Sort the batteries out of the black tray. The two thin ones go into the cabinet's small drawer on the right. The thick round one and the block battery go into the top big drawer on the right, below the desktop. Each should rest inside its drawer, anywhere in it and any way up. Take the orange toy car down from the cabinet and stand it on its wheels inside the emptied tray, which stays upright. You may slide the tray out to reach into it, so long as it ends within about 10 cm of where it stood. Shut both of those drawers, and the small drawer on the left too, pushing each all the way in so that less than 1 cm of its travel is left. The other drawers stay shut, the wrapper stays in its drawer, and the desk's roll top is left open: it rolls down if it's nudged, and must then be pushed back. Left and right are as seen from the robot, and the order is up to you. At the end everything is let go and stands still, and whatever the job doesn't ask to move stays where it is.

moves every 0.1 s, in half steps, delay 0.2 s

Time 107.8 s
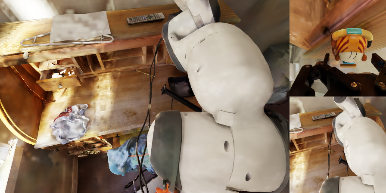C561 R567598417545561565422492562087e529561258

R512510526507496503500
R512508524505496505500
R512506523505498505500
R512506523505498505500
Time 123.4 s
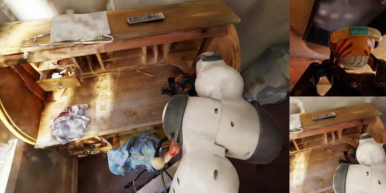C561 R562692384456574551423498436070e538575271

R513578522
R514566526503502493490
R514546526503502493490
R512530526503502493490
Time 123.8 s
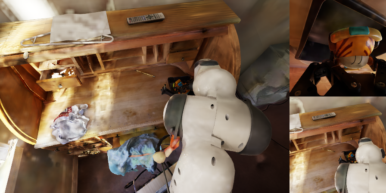C561 R562703383455574550423497436070e539579275

R512520524503500493518
R512516523503500493518
R512516523501500496518
R511518519501500496512
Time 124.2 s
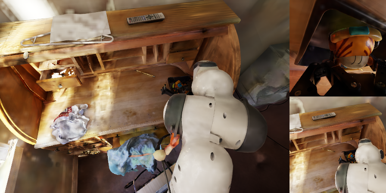C561 R562704384455574551423498436075e539581276

R510520515
R507520509
R505514505
R501506504
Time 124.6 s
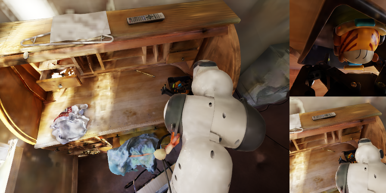C561 R563706386457574551423499436087e540583277

hold
hold
hold
R499498496
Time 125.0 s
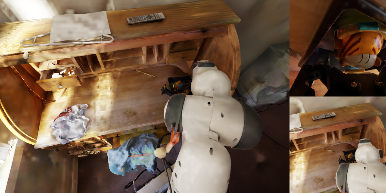C561 R564707386457574551423500436087e540583277

R501472494
R505446491
R506414487
R509390478
R511364464
R511350450494500503500
R505350439493500505500
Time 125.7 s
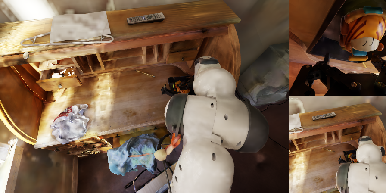C561 R567695389459574553423503436087e540579274

R502354433493500507500
R491400439493500507500
R482446448493500507500
R477482455491498505500
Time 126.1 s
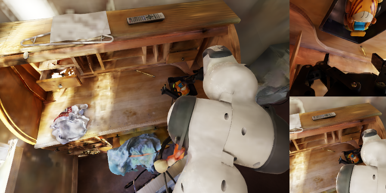C561 R571674386459573555423504437087e539570266

R476502461489498506500
R479506467491498505500
R481500470491498505500
R486496476495498505500
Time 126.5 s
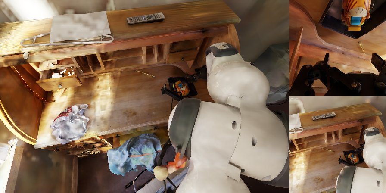C561 R570672383459574554423503437087e539566263

R491490483
R494490489
R497494494
hold
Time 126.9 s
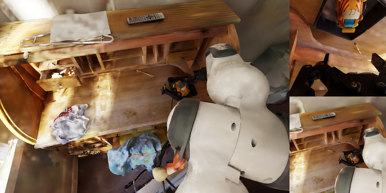C561 R568672380457574551423500436087e538565262

hold
R501504504
R503504504
R503502504
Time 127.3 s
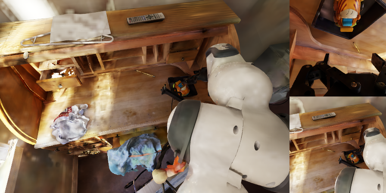C561 R568671380457574551423499436087e538564261

R503502504
R503502504
R503502504
R503502504
R503502504
R503502504
R503502504
R503502504
R503502504
R503502504
R476488502495506497489
R452474501493510493489
R443468499491512493491
R424458491491514491485
R416454480491516491485
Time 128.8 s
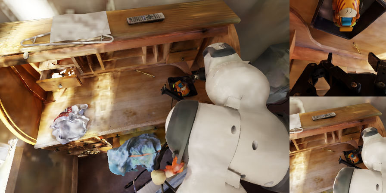C561 R564670382459576550422499437076e536563260

R411454471491518491485
R430462468493516495494
R428466466493514495487
R428470462493514495487
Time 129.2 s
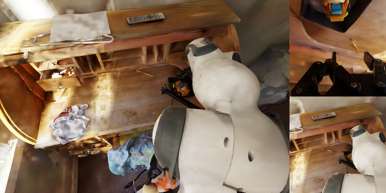C561 R552665382465580549418500442061e530560256

R420470464493514493490
R432474468495512495500
R426476467495512495489
R422478465495512495489
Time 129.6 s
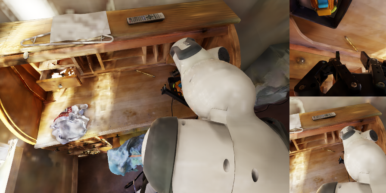C561 R541661381470583548416501446048e526556251

R414478465495512495491
R428480468495508497500
R424482467497508496490
R424484467497508496490
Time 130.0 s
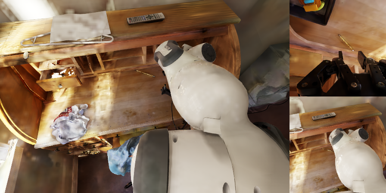C561 R529659379474585546414501449037e523554247

R416484464497508494492
R430486468497508496500
R424486469499506496490
R422488467499506496491
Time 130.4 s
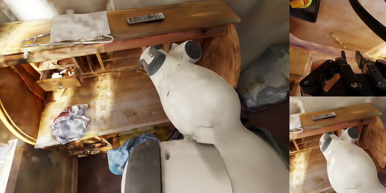C561 R518658377478587544413503451026e520553244

R414490467499506496494
R430490468500506498500
R426492469500506500492
R424492467500506500492
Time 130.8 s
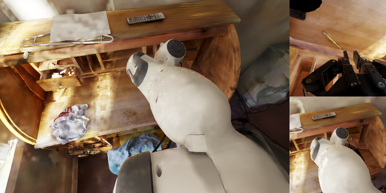C561 R506657375481588543412504452017e518552242

R414492467502506500494
R431492470
R426492469502504502495
R424494467502502502495
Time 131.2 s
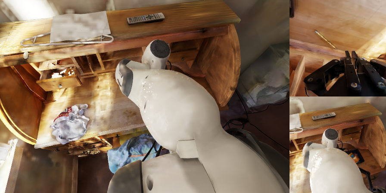C561 R495657373483589543412505454009e516551241

R416494464502502502495
R430494468
R426496469
R424498469
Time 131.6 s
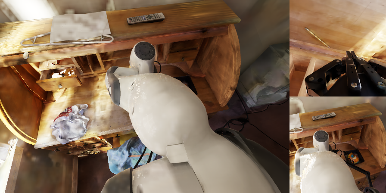C561 R483657370484589542412506454004e514551240

R414498467505502503490
R431500470505502505496
R427504471505500505496
R427506471505500505500
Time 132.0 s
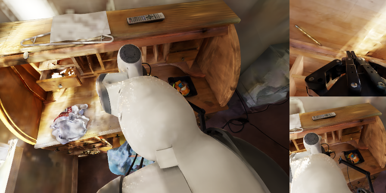C561 R471657367483589543412506454000e512551239

R417508472505500505500
R432508476505500505500
R428512477505500505500
R423512475505500507500
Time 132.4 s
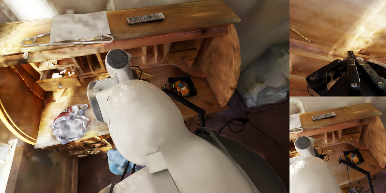C561 R460657364481588544412505453000e510552239

R413514475505498507500
R428512479505498507500
R426512479505498505500
R422510480507500507500
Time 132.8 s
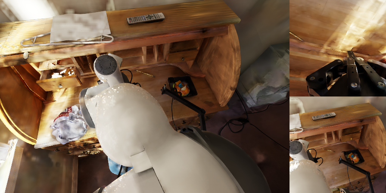C561 R449659360478586545413503451000e507552239

R412510479507500507500
R429508485505500505500
R427508487505500505500
R424508491507500507500
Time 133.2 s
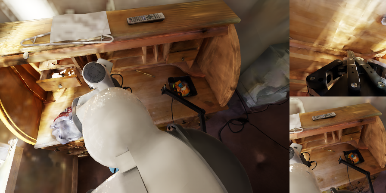C561 R437661356476585547413502450000e503554240

R413508489507500507500
R430508492507500505500
R424508493507498507500
R420508496509498507500
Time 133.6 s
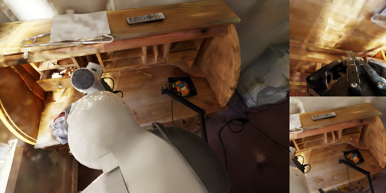C561 R426662353473584548414502449000e499555240

R412510495509498509500
R429508497507500507500
R423510502511498508500
R419510510514498510500
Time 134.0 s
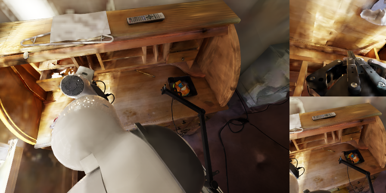C561 R415664351470581550415501448000e493558241

R409512512518496511500
R427512511514498510500
R427514525516498512500
R425514542520496513500
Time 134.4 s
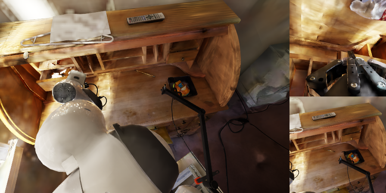C561 R403665351465577554416500446000e486562242

R439508564518498511500
R453506576511500508500
R464502584507502505500
R471496589503502506500
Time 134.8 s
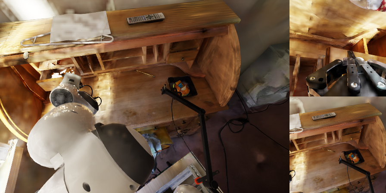C561 R395667356461571558417501444000e479568245

R474498585
R475498577
R479498564
R480498554
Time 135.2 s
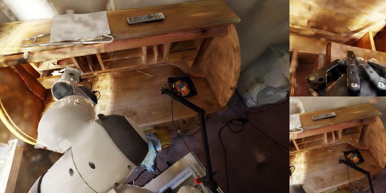C561 R392667367461570560416500445000e477574251

R483498545
R485500533
R486500528
R487500524
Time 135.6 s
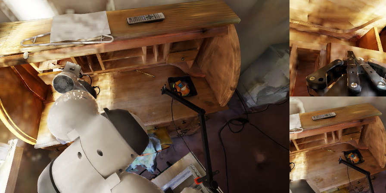C561 R391667373461570560416500445000e478577256

R489498524
R490498526
R490498526
R490498526
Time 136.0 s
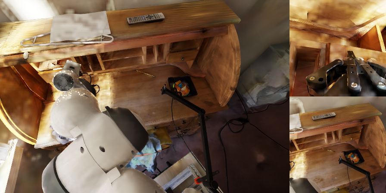C561 R390667376461570560416500445000e477579258

R491498522
R492498515
R494498511
R495498507
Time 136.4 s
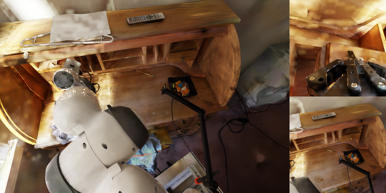C561 R389667378461570560416500445000e478581259

R495498507
R495498507
R495498507
R497498509
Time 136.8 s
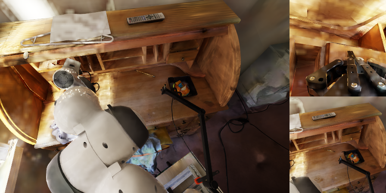C561 R389667378460570560416500445000e478581259

R497498509
R497498509
R499498508
R499498508
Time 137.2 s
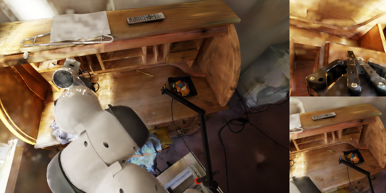C561 R389667378460570559417500445000e478581259

R507494479498498498500
R517492451493496495500
R520492446493496495500
R533484422489496492524
R546476404484498488524
R554472389480498487521
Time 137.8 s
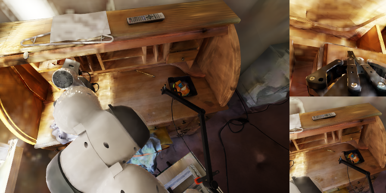C561 R389667375460571558417500444003e479578258

R561464380478496485540
R565464381478496485540
R564466389479496485538
R560472402482498489532
